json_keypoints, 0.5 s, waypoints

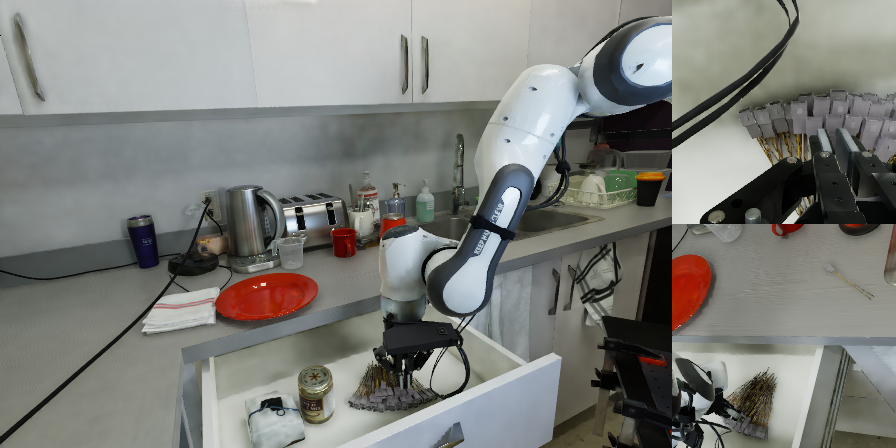R 576 135 -129, 0 -1 -100, 81 59 -1, 11. Camera 368 707 383, 51 -83 -24, -86 -51 -7
{"arm": {"points": [576.2, 136.0, -9.2, 563.2, 126.3, -129.1, 588.1, 144.4, -129.3]}}

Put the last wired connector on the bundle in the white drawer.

{"arm": {"points": [574.1, 135.4, 16.2, 556.7, 122.4, -103.7, 590.5, 147.3, -103.9]}}
